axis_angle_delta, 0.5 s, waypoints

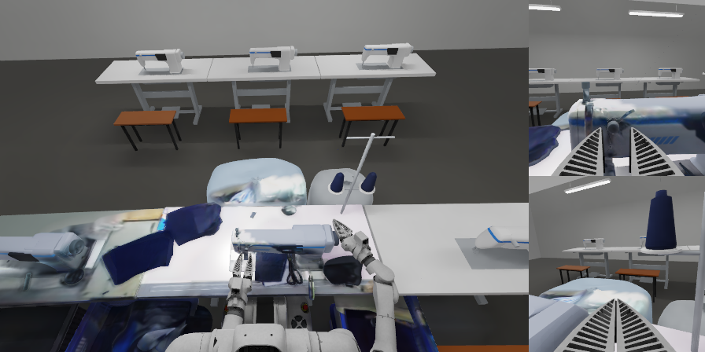R 573 -370 208, 90 42 -15, 41 -91 -7, 0. L 395 86 207, 99 -12 -12, -12 -99 0, 34. Camera -70 -28 1319, 66 2 -75, 0 -100 -2

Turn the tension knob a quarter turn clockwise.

right position: -0.2 0.0 -0.7; rotation: -0.06 0.77 0.64 0.6
left position: 1.4 0.1 0.0; gripper: 3.3
